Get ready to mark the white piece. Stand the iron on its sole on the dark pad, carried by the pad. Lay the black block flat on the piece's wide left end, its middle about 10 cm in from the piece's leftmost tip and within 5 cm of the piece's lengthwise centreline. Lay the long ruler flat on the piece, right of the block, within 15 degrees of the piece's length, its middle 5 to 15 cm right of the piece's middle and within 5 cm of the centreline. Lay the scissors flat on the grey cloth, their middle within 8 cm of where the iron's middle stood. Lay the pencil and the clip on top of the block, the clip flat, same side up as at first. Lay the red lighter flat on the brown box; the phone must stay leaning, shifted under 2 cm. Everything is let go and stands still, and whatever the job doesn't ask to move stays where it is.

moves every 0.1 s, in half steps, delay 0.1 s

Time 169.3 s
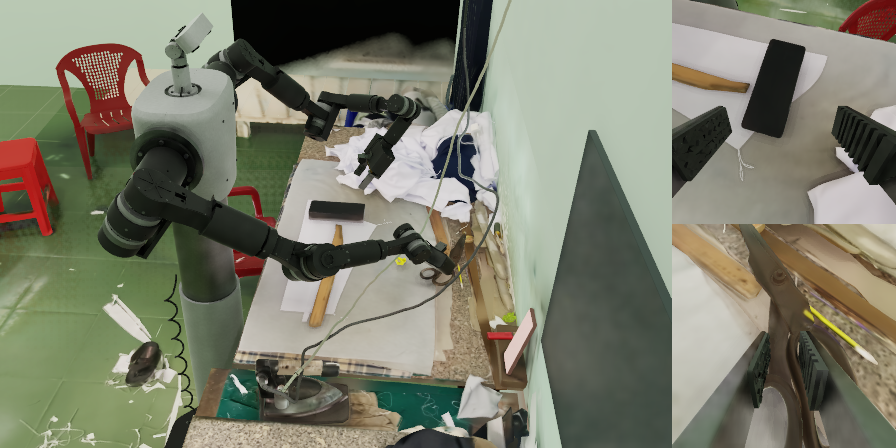C534 R576816660547575547570501429023e480749564 L516794742444583491484500599081e488753796

R435448428500516498490
R415478406498518496490
R406492404498520496490
R401504405498522498490
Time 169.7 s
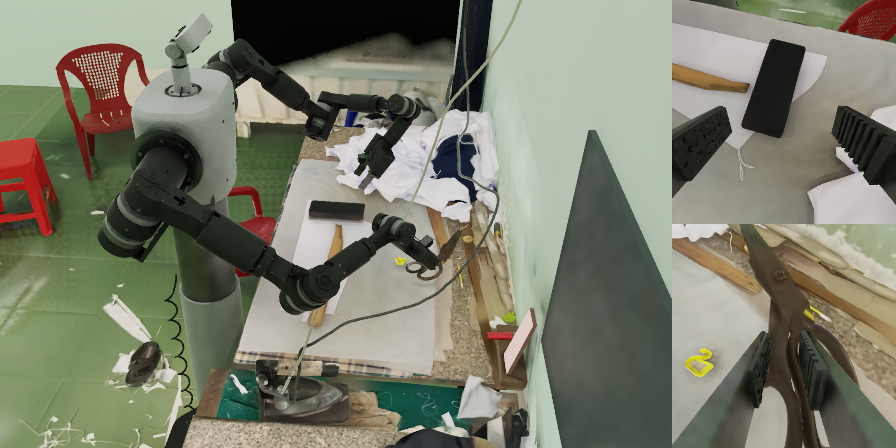C534 R563807647554574541560500420023e479752544 L516794742444583491484500599081e488753796

R401502407498524498490
R402504405500528500490
R402506405500532500490
R404508405500538500490
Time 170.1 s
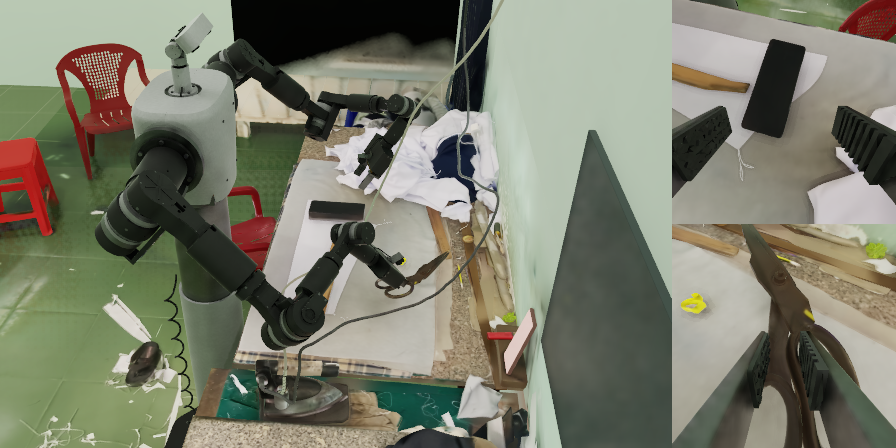C534 R540808624562574526539500408023e468761525 L516794742444583491484500599081e488753796

R403508407500544500490
R405512407500548500490
R405514409500550500490
R405516409500554500490e465530491
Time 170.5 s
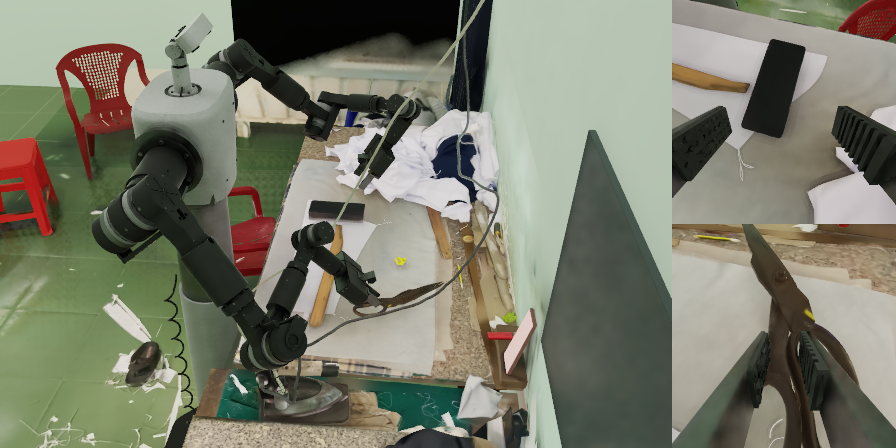C534 R524809606568573504507500400023e460768519 L516794742444583491484500599081e488753796

R405516409502556500490e499494488
R409532426500540500490
R416542444498526500490
R436544466498512500490
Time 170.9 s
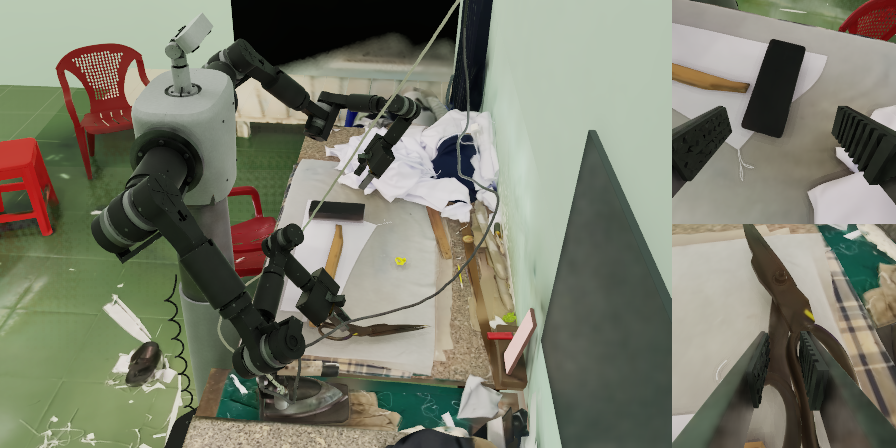C534 R503815588564574481471501404023e457769516 L516794742444583491484500599081e488753796

R459536488
R478526496e506494497
R492518499e518484502
R502506500
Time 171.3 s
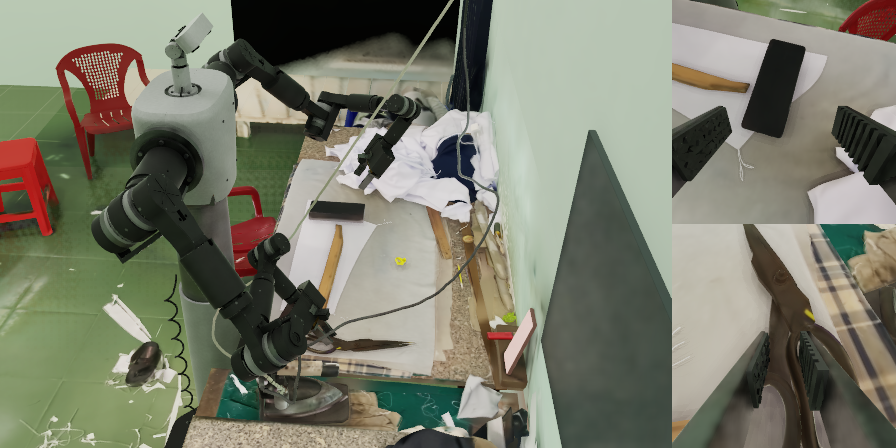C534 R496822585564574479468500405023e457768515 L516794742444583491484500599081e488753796

hold
hold
hold
R500500500500500500517
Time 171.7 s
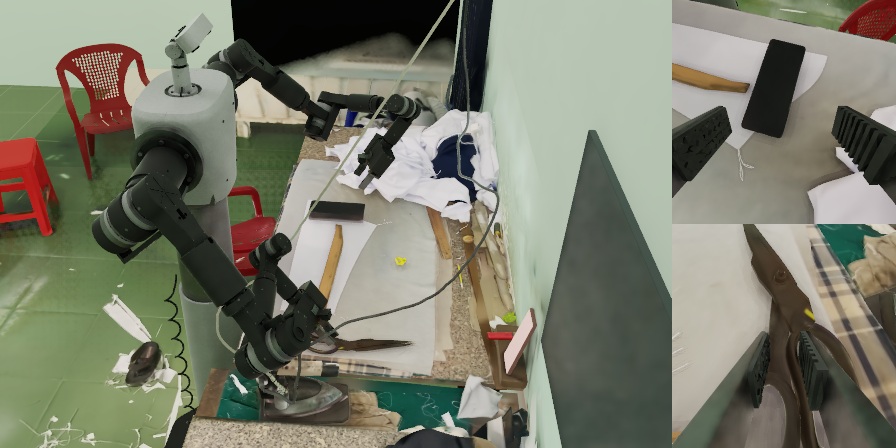C534 R497821585564573478468500405023e459766515 L516794742444583491484500599081e488753796

R500500500500500500517
R500500500500500500511
Re512490503
Re512490503
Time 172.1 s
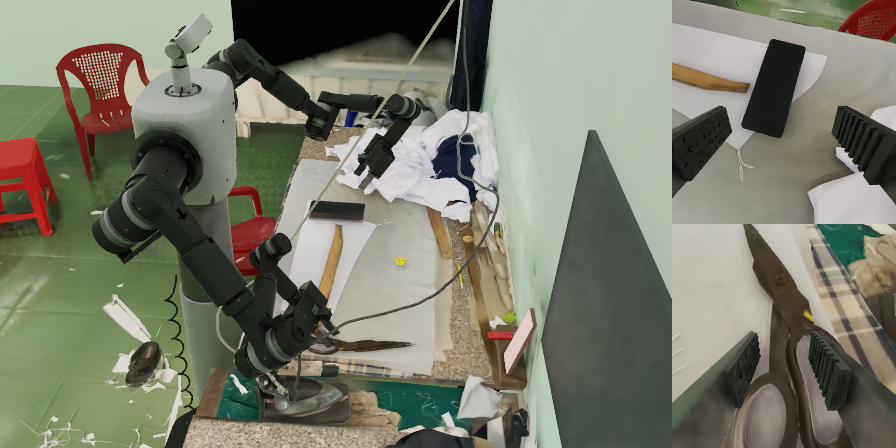C534 R497821585564573478468500405039e459766515 L516794742444583491484500599081e488753796

hold
hold
hold
hold
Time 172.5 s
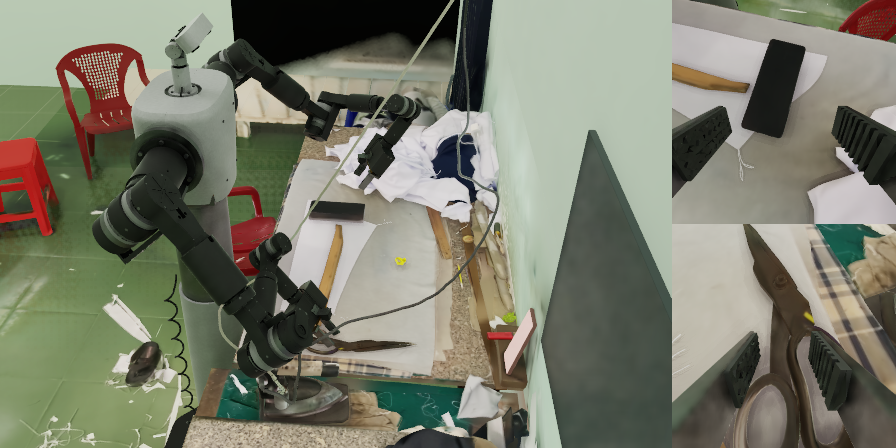C534 R497821585565573478468500405039e461765515 L516794742444583491484500599081e488753796

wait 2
R500480500 L507502489500494500500
R500458500 L514504481500490500500
R503436508505502514500 L529506463498482500495
R509422513508502525500 L541508448498474500495
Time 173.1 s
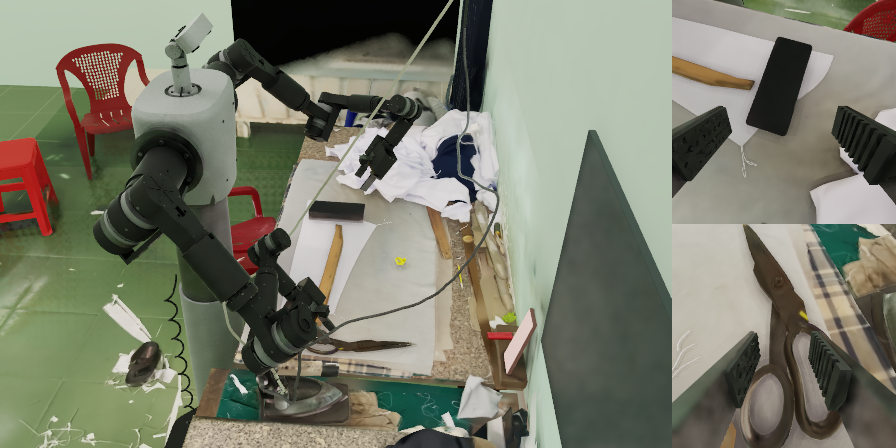C534 R494818585560577479467500406039e464760515 L518795739445583488479500598080e489753794

R528408517513504531500 L561512422496460498492
R522414522518508542500 L575516402494450497493
R522426518518510540500 L580516396494448499491
R522434516515512535500e515450487 L580516396494446499492e511524429
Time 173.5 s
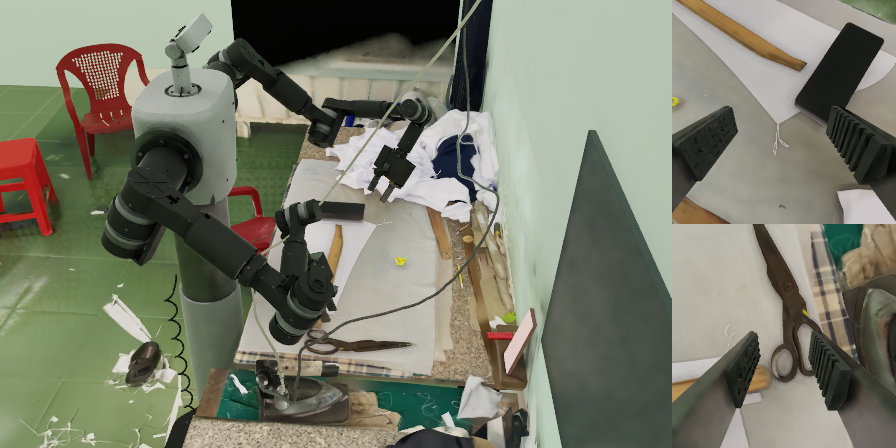C534 R495802589535593486465499406039e477739514 L531798722453583469449503586070e492755785

R513456511510508523500e513458493 L580516394494446499490e505528427
R513470507507504511500 L578516390492448499493
R504488502503502506500 L578516392494448499491
R504496500 L580516394494446499493
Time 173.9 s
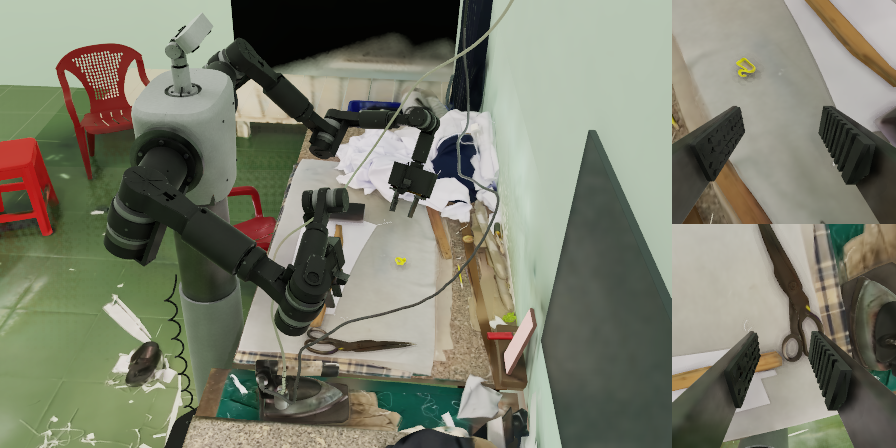C534 R497794591520598491460500408039e480732512 L550801701472582451418507557058e494759772

Re506480497 L580516394494448497491
Re508476497 L576518394494448499492
L576518394494448499486e489522411
L576518394494448499488e489518405
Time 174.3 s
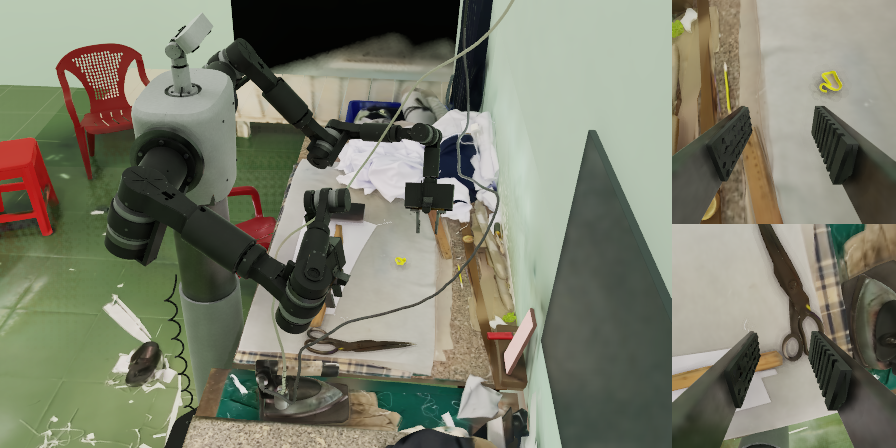C534 R497794591519598491460500408039e480730512 L569805680497581441402510519045e494762758

L576522394492454499495
L577530404494462499500
Re508474497 L562530436498480500500
Re508470497 L545524462500496500500
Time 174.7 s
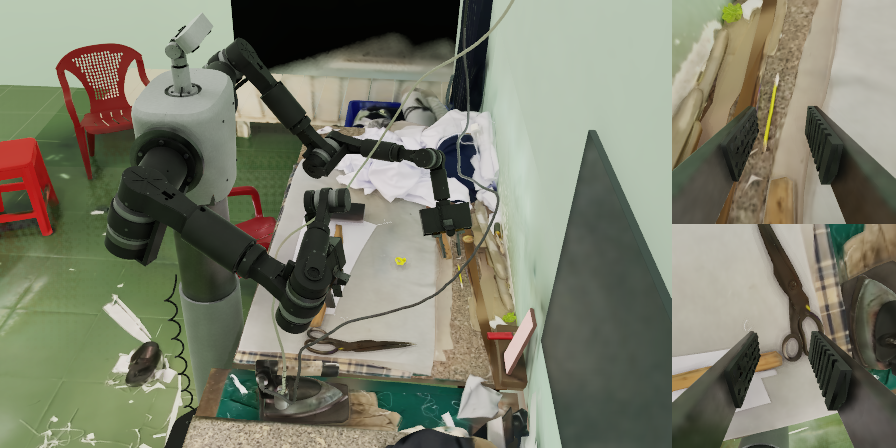C534 R497794591519598491460500408039e480730512 L585813661517578440401511487037e494762741

L527516485
L508508495
L500504498
Le503498510
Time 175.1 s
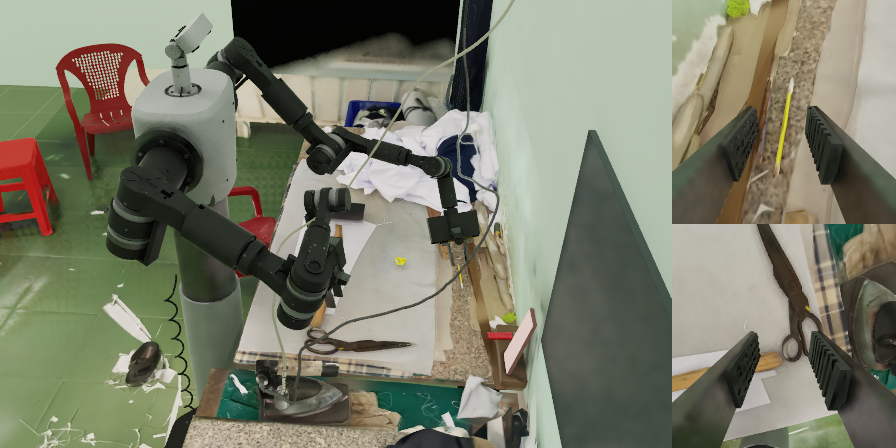C534 R498794591519598491460499408039e481727512 L589816659517579441402511486037e497756736

Le503498510
L502502504
hold
hold
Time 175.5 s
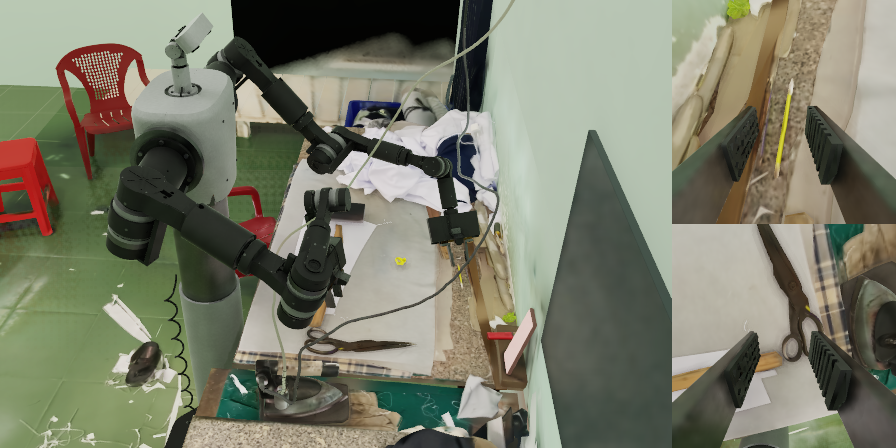C534 R498794591519598491460499408039e481726512 L589816658517578440402511486037e498756736

hold
L500508504500500500492
L499514508498500500492
L501524506498500500487
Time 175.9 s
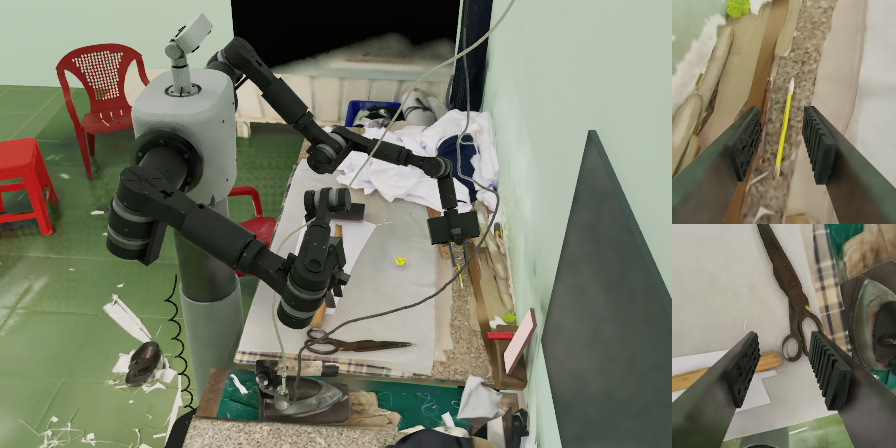C534 R498794591519598491460499408039e481726512 L590816658518578440402511486032e498755736

L502534504500500500490
L501528494
L503520486
L503512486
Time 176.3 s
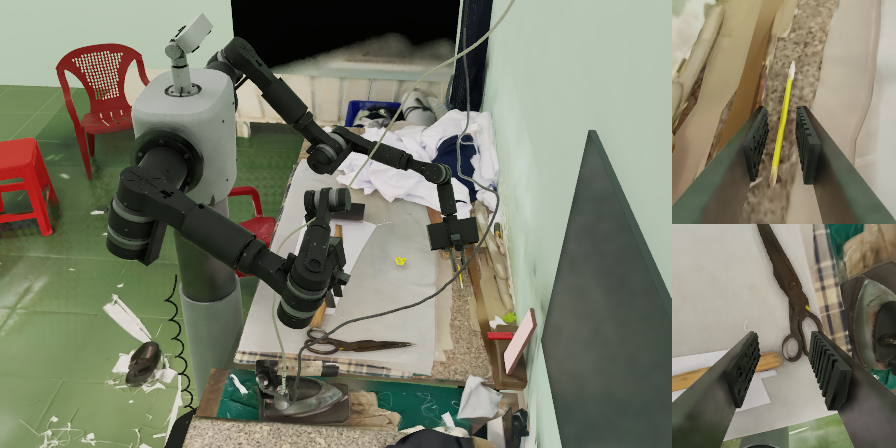C534 R498794591519598491460500408039e481726512 L590823658518578440402511486022e498755735

L501506490e512482499
L502502496e509488505
L502502504
hold
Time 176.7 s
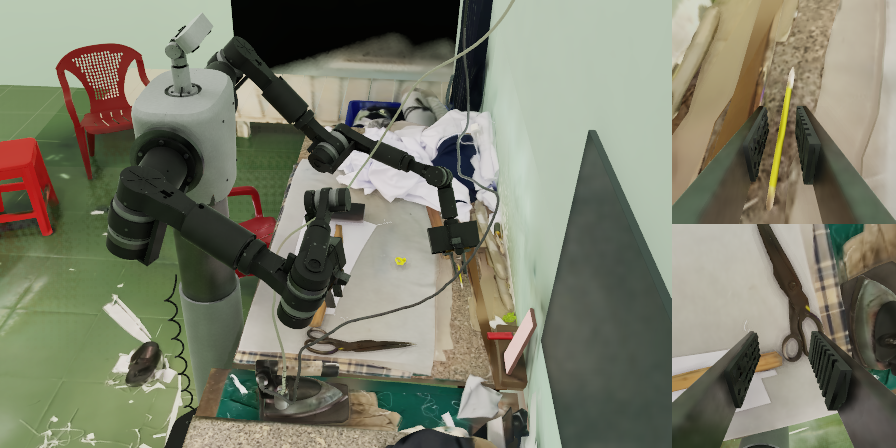C534 R498794591519598491460500408039e481726512 L590824657517578440402511486022e499752734

hold
L500504500
L500506500
L500500500
L500500500
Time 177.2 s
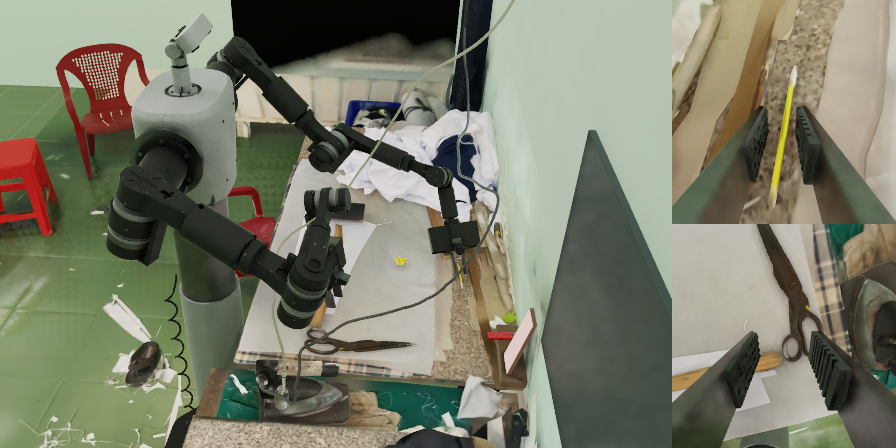C534 R498794591519598491460500408039e481726512 L590824657517578440402511485022e500752734

hold
hold
L500502500500500500479
L500502500500500500479
L500502500500500500494
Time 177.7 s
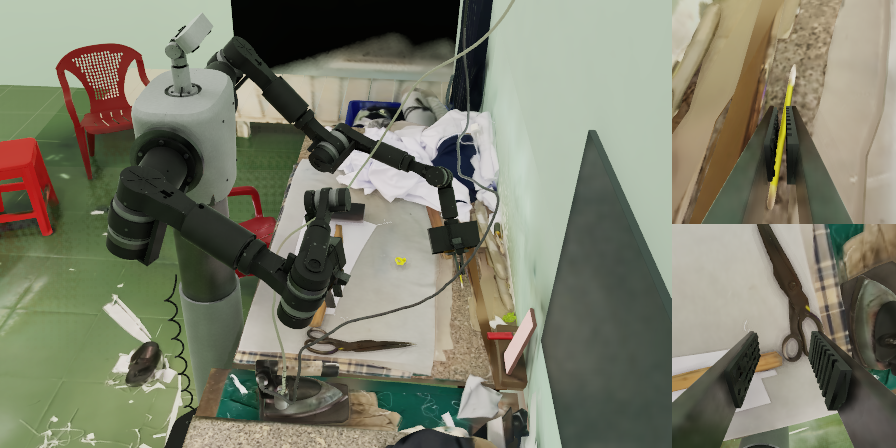C534 R498794591519598491460500408039e481726512 L590824657517578440402511485006e500752734

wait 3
L495474507
L487446511500504500496
L452448541500524502496
L420458564503542506496
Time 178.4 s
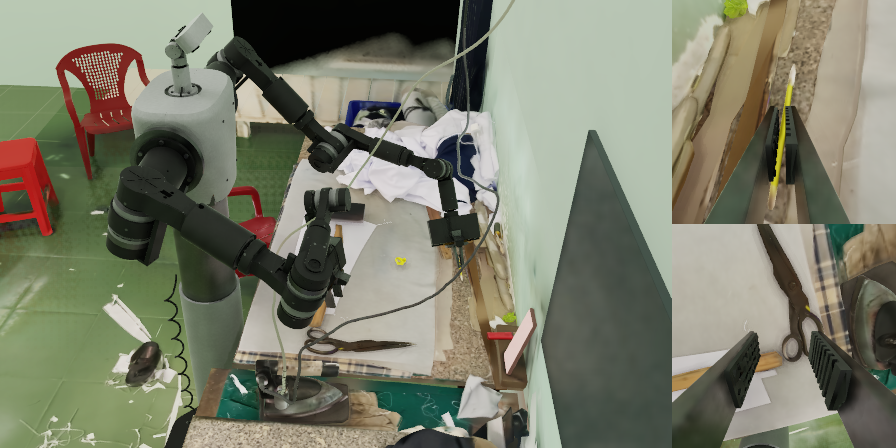C534 R498794591519598491460500408039e481726512 L588816659514578439401510490005e499754739

L409472581503548506496
L406478583503550506496
L404484584503550506496
L403482582503550506496
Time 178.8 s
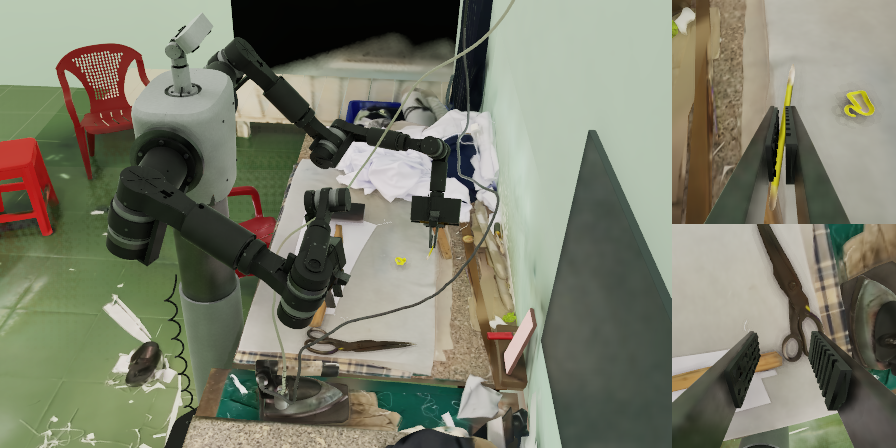C534 R498794591519598491460500408039e481726512 L567810674488579440404506527005e498757752

L401484582505550506496
L401484582504552504496e486514540
L401488582502554504496e483518536
L401492578500552504496
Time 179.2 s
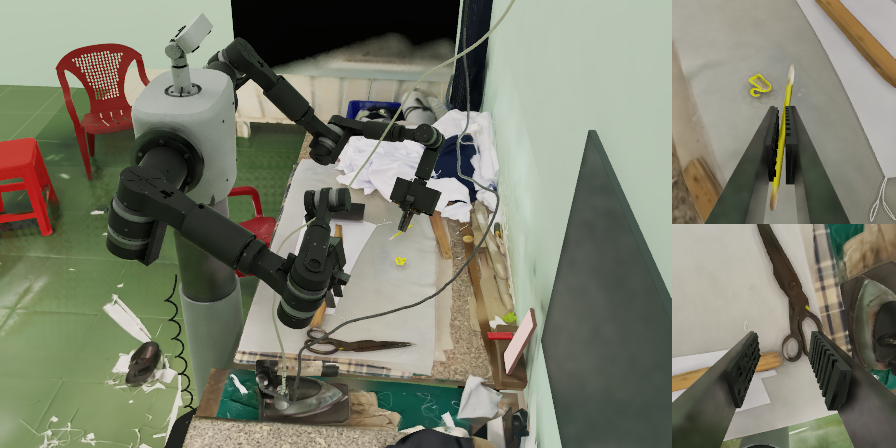C534 R498794591519598491460500408039e481726512 L545806691463579452422501563005e496759763

L399496580502552502496
L397500582502556502496
L397504582502556502496
L397506582500554500496e464530540
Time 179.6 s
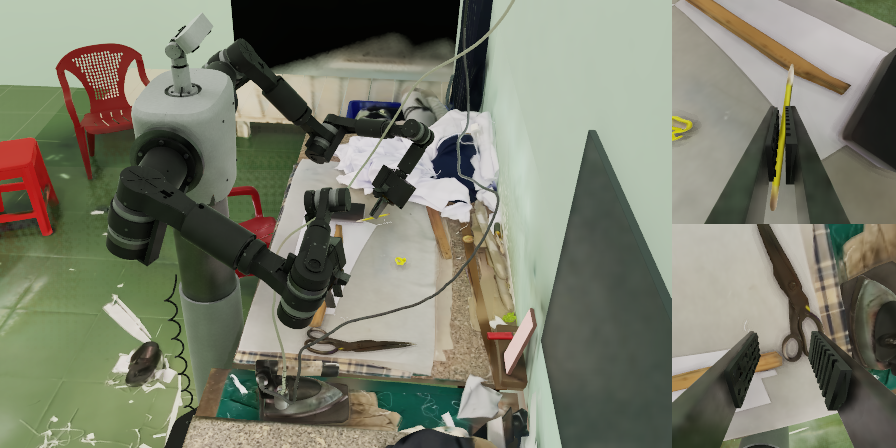C534 R497794591519598491460500408039e481726512 L524804707445579472454500589005e492762771

L398508584500556500496e458534540
L395510580500556502496
L403518574502544500496
L410528569502534500496
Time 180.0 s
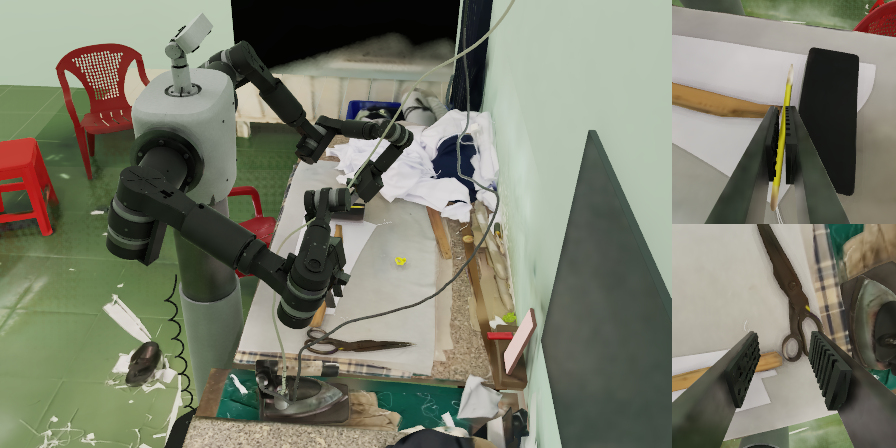C534 R497794591519598491460500408039e481726512 L500806725439579498497500600005e483768781

L435532552500518502496
L459532534
L479524516
L493516507
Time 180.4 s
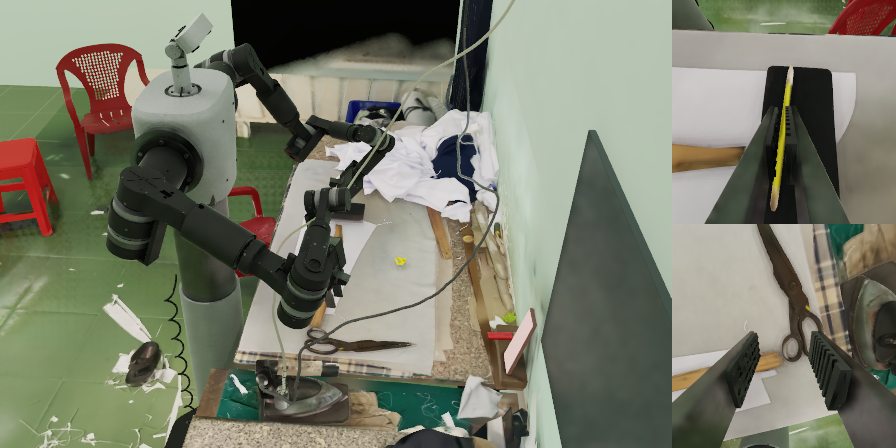C534 R497794591519598491460500408039e481726512 L491811733438579503505500600005e476771789

L500506500
hold
hold
hold
L500500500500500500516
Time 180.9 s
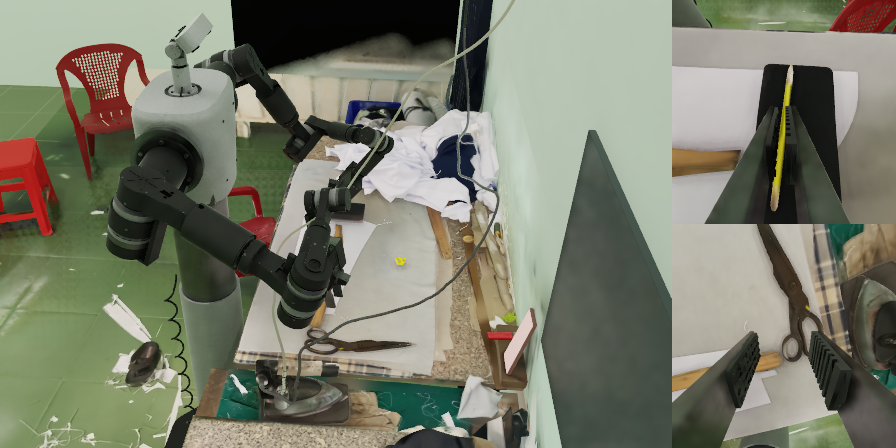C534 R497794591519598491460500408039e481726512 L491812733438579503505500600005e475772789

L500500500500500500516
L500500500500500500507
hold
hold
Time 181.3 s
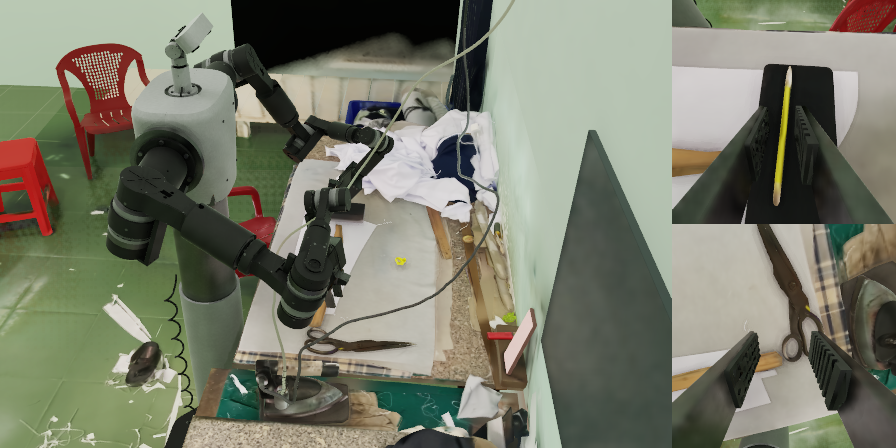C534 R497794591519598491460500408039e481726512 L491812733438579503505500600020e477771788

hold
L516482498
L532462495
L556466454499500492505
L570480417500500484505
L572488395498500482507
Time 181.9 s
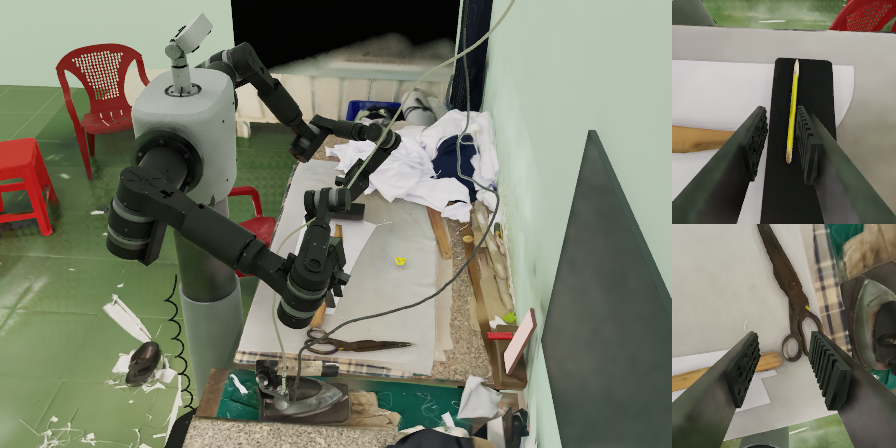C534 R497794591519598491460500408039e481726512 L498808728441580503505499600024e482769783

L574492388498500482506
L574494386498500482508
L571492385498500482506e538476394
L571492385498500482507e534472392
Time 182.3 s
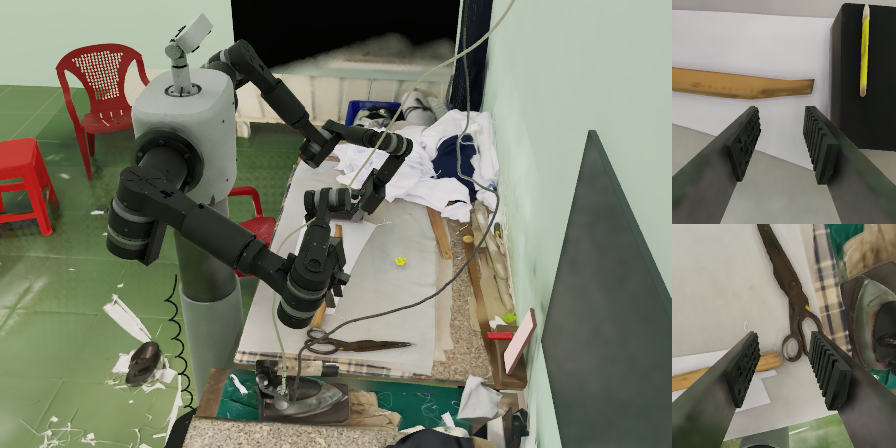C534 R497794591519598491460500408039e481726512 L514808706452588503503499600035e492764764

L569492383498500482506
L571490385498500482513
L571490385498500482511
L577500400498500484500
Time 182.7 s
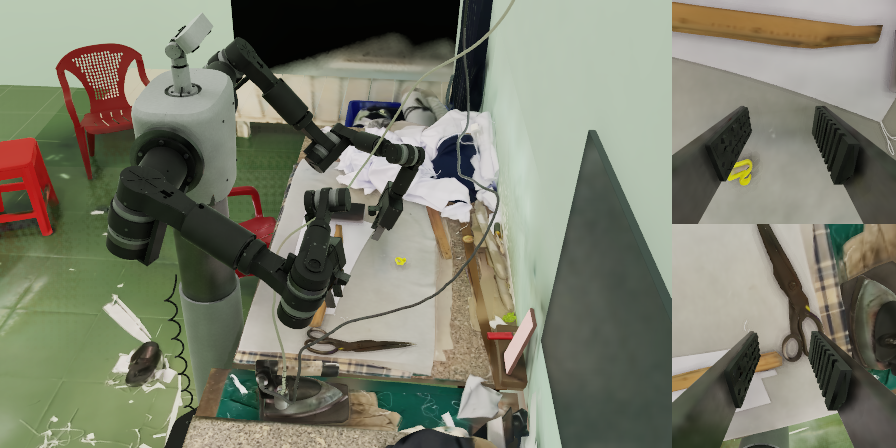C534 R497794591519598491460500408039e481726512 L531807680465594501502500600052e499755742

L582508414498500484500
L568514457501500490500
L550518493
L527518505
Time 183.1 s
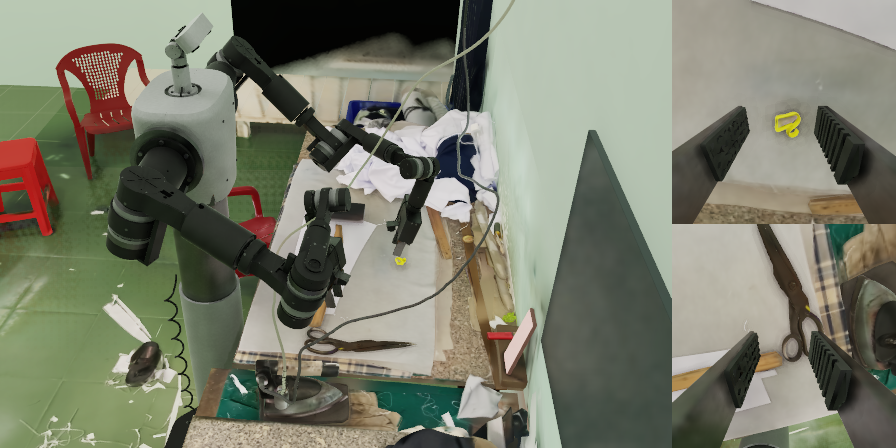C534 R497794591519598491460500408039e481726512 L544810670472596501503500600052e502746729

L506512501
L500506498
hold
hold
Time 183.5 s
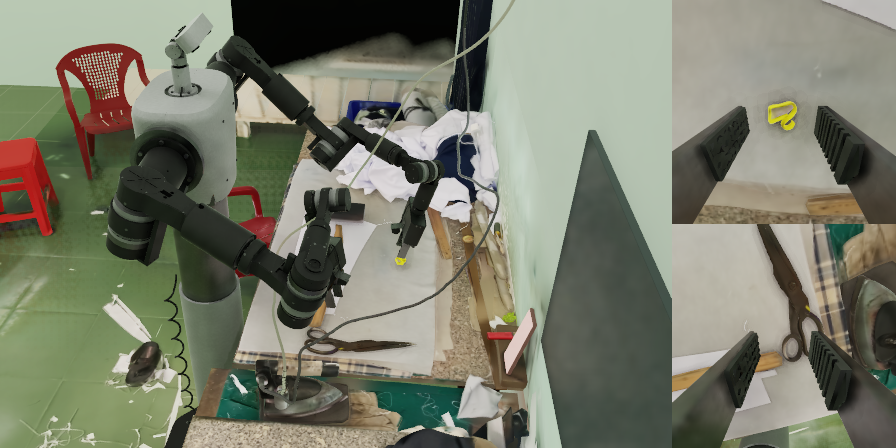C534 R497794591519598491460500408039e481726512 L546813670472596501502499600052e503744727

hold
L502524498500508498500
L508546497497518494500
L500548500500512496500
L492542501
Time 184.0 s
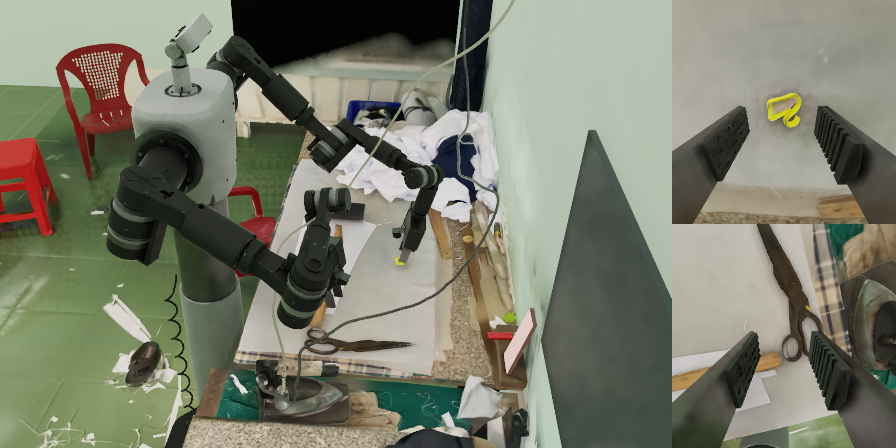C534 R497794591519598491460500408039e481726512 L548819670475597502510501599052e502745727

L492528499
L494516501
L498506500500502500460
L500502500500502500460
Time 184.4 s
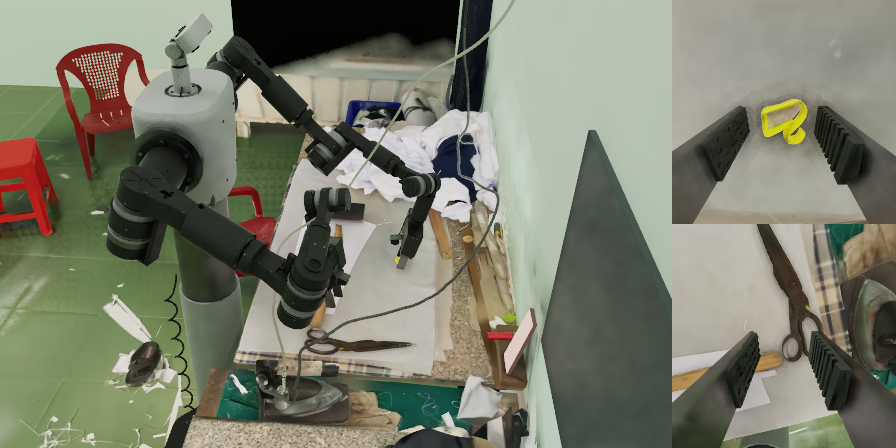C534 R497794591519598491460500408039e481726512 L546823670475597502510500599045e501747726

L500500500500500500463
L500500500500500500470
L500500500500500500470
L500500500500500500470
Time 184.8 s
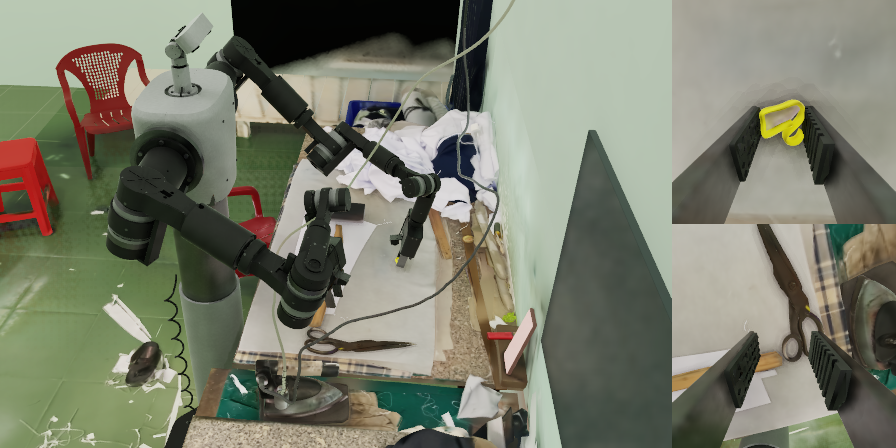C534 R497794591519598491460500408039e481726512 L546823670475597502511500599031e501747727

L498474500
L496448498
L482448538
L470456581
L463480616
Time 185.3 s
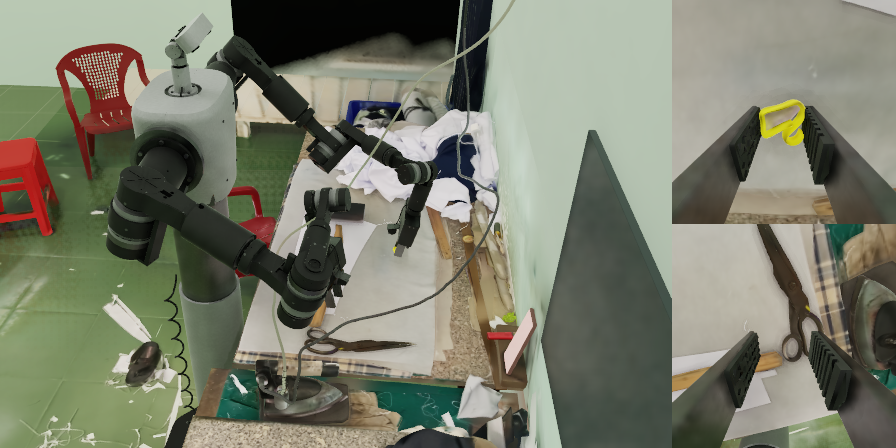C534 R497794591519598491460500408039e481726512 L543813674476597503512500599031e501749734

L462492624
L460498630e463558616
L458496629e456552611
L456496625
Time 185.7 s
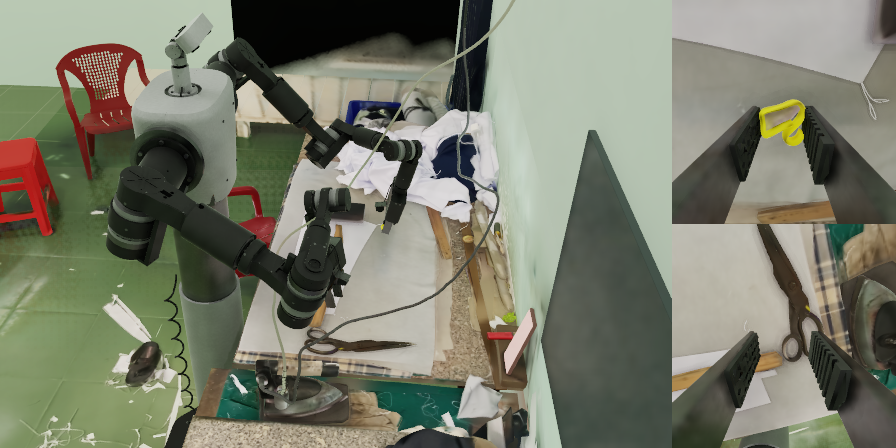C534 R497794591519598491460500408039e481726512 L535810699476597503512500599031e496759758

L456496627
L458496629
L458496629
L448506605
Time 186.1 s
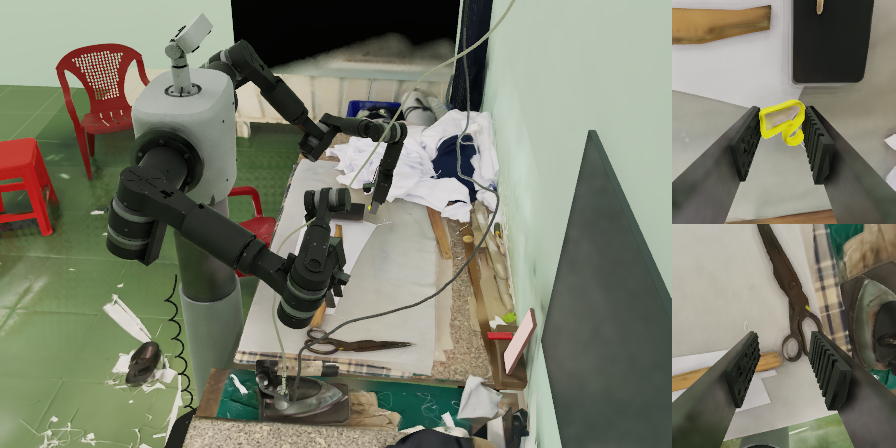C534 R497794591519598491460500408039e481726512 L525808727476597503512500599031e486765781

L436518583e433526575
L444526540e447530539
L456528504
L475522494
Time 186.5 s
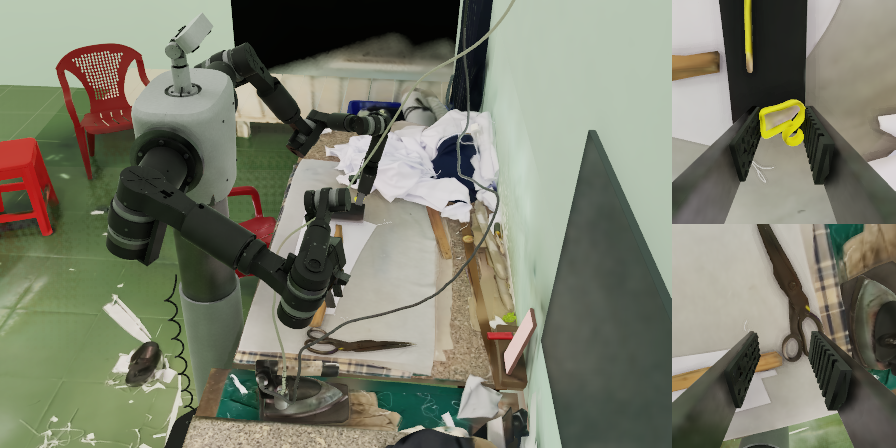C534 R497794591519598491460500408039e481726512 L514812737476597503511500599031e477769793

L490516497
L498508500
hold
hold
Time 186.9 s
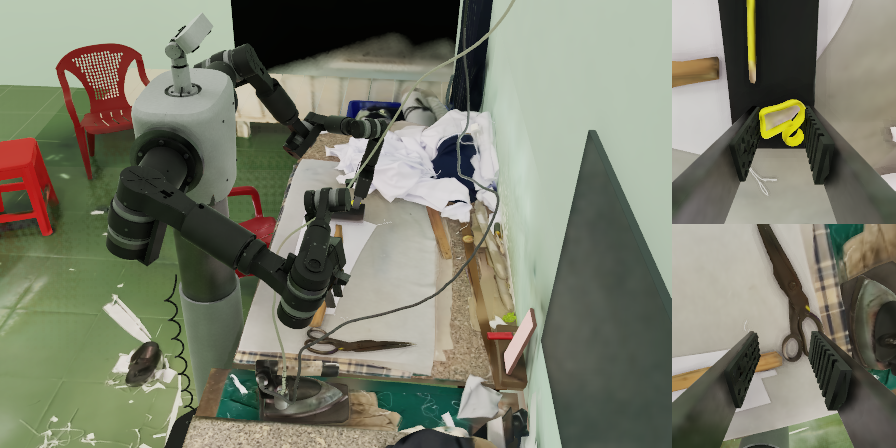C534 R497794591519598491460500408039e481726512 L513814736476597503511500599031e475770793

hold
L500500500500500500517
L500498500500500500517
L500498500500500500512
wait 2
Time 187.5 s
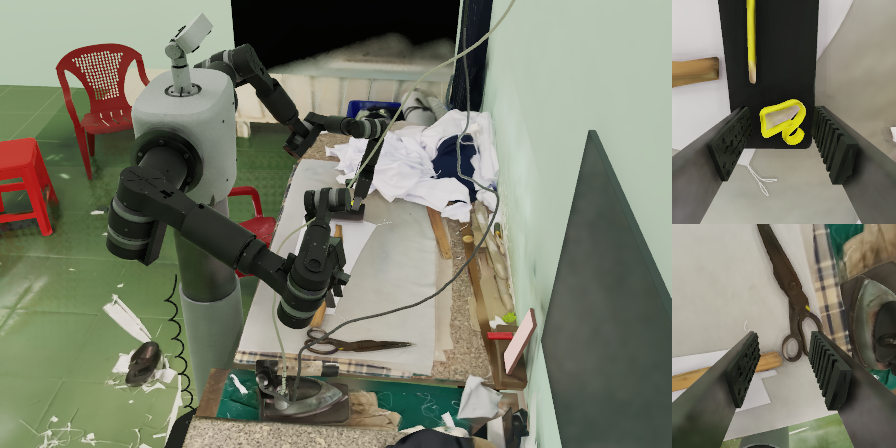C534 R497794591519598491460500408039e481726512 L513814736476597503511500599048e475770793

hold
L506480499
L510462499
L523442506
L534432515
L549430533
